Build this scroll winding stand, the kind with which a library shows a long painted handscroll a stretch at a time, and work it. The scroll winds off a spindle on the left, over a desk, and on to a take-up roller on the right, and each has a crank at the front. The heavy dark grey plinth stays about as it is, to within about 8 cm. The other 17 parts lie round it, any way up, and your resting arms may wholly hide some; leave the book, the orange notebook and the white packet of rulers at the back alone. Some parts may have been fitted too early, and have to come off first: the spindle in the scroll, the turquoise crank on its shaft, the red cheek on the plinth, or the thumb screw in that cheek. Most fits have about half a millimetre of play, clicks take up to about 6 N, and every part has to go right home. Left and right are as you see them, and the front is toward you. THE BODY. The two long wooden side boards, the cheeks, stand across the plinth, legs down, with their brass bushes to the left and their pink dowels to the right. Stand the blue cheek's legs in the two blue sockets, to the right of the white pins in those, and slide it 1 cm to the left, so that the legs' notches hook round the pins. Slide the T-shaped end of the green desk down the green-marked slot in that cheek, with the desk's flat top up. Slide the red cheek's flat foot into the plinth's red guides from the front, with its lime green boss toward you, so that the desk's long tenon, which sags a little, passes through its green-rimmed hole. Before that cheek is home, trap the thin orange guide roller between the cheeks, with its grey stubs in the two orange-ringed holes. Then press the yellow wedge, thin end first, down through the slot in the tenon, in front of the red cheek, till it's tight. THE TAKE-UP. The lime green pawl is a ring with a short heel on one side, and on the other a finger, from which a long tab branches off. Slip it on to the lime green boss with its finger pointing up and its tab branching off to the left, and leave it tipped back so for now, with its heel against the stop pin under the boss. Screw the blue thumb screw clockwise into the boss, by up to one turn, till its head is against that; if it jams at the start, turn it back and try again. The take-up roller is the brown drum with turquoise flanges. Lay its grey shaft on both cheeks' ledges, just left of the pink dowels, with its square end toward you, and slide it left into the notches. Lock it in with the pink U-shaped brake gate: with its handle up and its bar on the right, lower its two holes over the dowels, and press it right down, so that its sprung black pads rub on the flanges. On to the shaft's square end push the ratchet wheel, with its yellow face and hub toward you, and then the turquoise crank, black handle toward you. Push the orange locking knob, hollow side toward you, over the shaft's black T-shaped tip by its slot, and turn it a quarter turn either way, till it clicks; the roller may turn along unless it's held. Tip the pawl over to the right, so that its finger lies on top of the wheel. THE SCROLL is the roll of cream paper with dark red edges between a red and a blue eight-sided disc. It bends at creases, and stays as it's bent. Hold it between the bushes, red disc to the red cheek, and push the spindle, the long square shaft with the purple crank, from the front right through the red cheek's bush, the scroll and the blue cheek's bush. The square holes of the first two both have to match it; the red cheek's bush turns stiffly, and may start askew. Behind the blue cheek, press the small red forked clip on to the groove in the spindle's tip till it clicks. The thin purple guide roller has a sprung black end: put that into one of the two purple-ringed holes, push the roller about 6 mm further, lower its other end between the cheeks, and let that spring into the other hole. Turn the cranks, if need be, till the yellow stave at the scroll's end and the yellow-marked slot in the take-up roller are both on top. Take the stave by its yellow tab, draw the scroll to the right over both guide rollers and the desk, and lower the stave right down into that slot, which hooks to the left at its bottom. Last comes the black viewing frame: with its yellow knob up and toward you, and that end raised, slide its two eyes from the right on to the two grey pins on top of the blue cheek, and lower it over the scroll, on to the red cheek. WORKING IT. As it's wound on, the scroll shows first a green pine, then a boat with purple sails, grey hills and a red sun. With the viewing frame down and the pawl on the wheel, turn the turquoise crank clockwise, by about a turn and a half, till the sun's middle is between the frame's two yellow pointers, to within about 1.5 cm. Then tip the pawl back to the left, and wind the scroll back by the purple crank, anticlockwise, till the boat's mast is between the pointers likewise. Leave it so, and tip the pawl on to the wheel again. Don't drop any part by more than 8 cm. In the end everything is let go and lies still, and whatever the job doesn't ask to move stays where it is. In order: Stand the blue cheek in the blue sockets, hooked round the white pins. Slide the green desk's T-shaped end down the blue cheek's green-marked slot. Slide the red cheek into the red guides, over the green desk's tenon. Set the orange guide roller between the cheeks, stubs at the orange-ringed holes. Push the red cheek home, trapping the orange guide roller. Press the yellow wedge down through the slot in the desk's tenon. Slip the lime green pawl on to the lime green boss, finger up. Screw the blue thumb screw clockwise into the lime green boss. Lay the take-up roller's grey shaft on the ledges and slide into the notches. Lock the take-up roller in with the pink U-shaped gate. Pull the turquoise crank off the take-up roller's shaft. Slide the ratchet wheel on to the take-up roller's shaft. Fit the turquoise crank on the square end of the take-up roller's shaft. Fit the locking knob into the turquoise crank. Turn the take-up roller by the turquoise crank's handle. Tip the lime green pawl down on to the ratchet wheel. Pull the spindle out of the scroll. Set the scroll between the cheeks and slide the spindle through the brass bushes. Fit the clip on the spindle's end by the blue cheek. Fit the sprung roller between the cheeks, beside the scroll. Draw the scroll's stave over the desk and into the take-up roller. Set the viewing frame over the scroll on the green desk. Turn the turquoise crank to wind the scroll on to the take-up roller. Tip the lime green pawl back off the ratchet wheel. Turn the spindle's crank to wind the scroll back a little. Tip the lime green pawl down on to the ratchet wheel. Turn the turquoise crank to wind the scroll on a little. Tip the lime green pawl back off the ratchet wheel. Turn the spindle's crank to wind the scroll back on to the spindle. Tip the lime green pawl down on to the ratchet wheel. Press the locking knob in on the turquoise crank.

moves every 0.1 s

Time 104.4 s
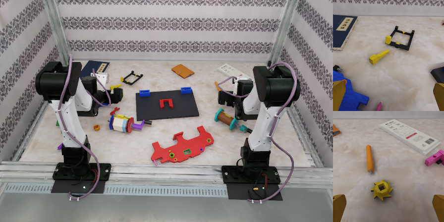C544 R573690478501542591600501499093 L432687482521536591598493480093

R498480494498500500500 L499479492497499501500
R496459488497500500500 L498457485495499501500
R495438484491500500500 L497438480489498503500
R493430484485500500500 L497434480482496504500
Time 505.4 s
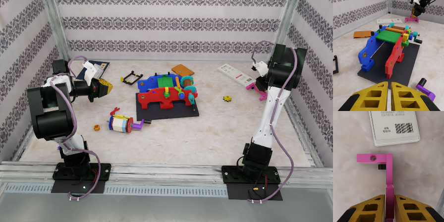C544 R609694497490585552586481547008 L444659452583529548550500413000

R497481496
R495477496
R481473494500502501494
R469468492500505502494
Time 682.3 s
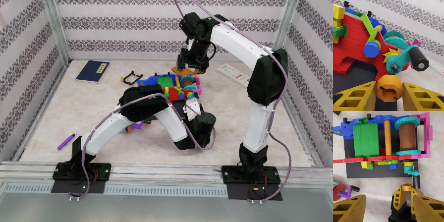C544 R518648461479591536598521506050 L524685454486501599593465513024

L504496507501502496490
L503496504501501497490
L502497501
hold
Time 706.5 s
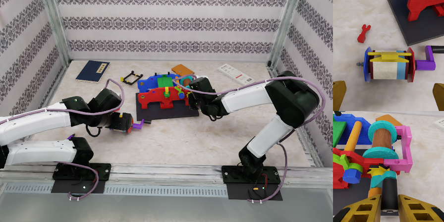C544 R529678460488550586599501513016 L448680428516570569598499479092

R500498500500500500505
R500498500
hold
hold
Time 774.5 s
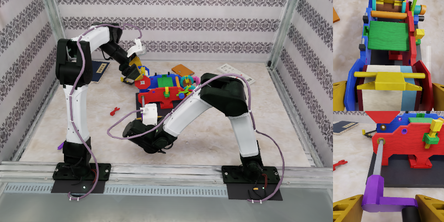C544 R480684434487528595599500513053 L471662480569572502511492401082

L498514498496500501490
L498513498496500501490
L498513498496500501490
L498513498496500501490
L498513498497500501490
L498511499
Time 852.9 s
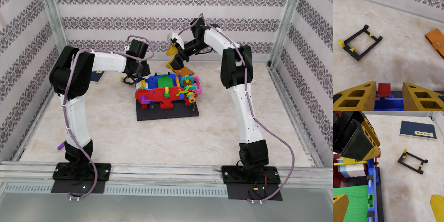C544 R497660500414552502500497600088 L468671495506564576597479510025

L493470488
L493474489
L494479490
L494483491
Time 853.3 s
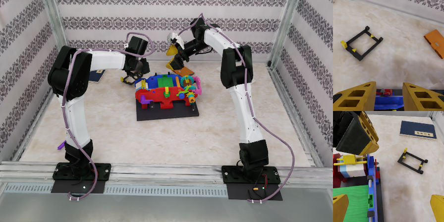C544 R497660500414552502500497600088 L467668494506565576597480510025

L495482492
L495481492
L496482493
L496488495
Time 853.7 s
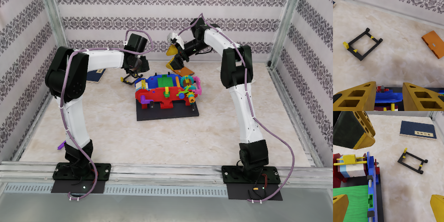C544 R497660500414552502500497600088 L467664493506564577597479510025

L496496498
L496503499
L497504500
L499503501
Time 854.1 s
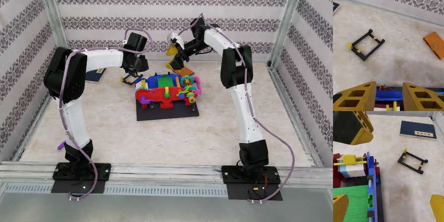C544 R497660500414552502500497600088 L466663492504564577598481511025

L500502501
L501502501
L501502501
L501502501
L501502501
L501502501
L501502501
L501502501
L501502501
L501502501
L501502501
L501502501
L501502501
R508497496501501502500 L490501490497502506512
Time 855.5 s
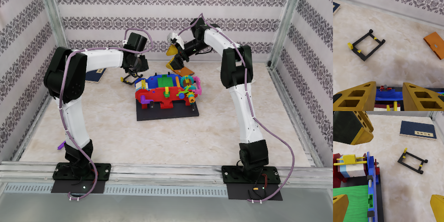C544 R497660500414552502500497600088 L466663492504564577598481511028

R517493493503502504500 L480500479493503512512
R517490493503502504500 L479500478493503512507
R519475496509502506500 L471496470490504515500
R519466496513501508500 L466492465489505517500
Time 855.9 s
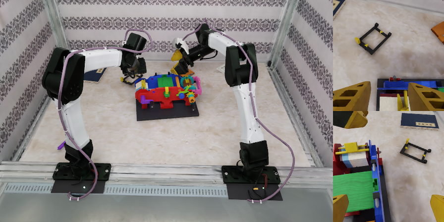C544 R503664498415552503504501600088 L463664487500570572599490509037

R514470493511500508500 L468493467490504516500
R514474494511500508500 L463494465488505516500
R513479496511499508500 L459496463487505517500
R511483495509499507500 L461496465487505515500
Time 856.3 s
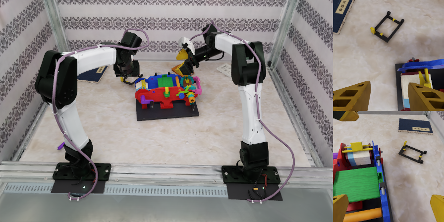C544 R509663496412548506506497600088 L455663479494576565600504505037

R512484496510499506500 L461497462486507514500
R511484495510499506500 L460500459484508513500
R511484494510499506500 L462501458484508512500
R510484495510499506500 L463505455483510510500
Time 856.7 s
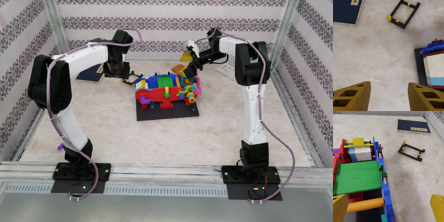C544 R512664494411545509507495600088 L446661472488581558599515500037

R509484496510499505500 L464509452481511508500
R508485496510499505500 L462514449480512507500
R507486496509499505500 L462518447479512506500
R507486496509499505500 L465520446480513504500
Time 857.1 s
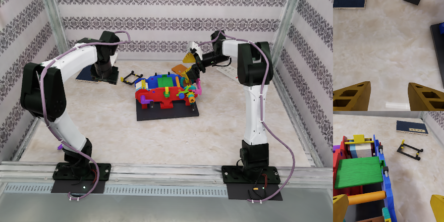C544 R515665494410543510508493599088 L435662462487587548598520491037

R506486497509499504500 L467520446480514502500
R504484497508499504500 L479516457484512501500
R504484497508498504500 L481517457486512499500
R504484497508498504500 L480521456486513498500
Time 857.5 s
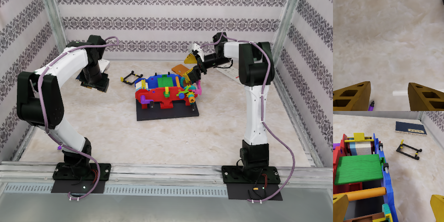C544 R517666493409541511509491599088 L426665453488591540596520482037

R505486496508499504500 L473524450485513497500
R506488495507499503500 L474524450487514496500
R506487495507499503500 L478525451488515494500
R506486497508499504500 L481526451489516493500
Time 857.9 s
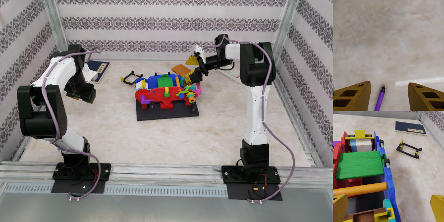C544 R518668493409540512509491599088 L414671443491594532596517476037

R504486497508499503500 L492520463491514493500
R504487497507499503500 L494521464493515493500
R504487497507499503500 L493523463495515491500
R505488496507499504500 L486527457495514490500
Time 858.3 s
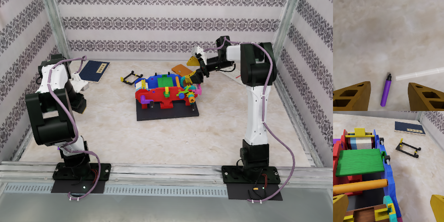C544 R520669492409539513510490599088 L406677434496596528595513471037

R504487496507499503500 L496519468497514492500
R504486497507499503500 L501519471499516491500
R504486497508499503500 L500522470500516490500
R505487496508499503500 L494525465501513489500
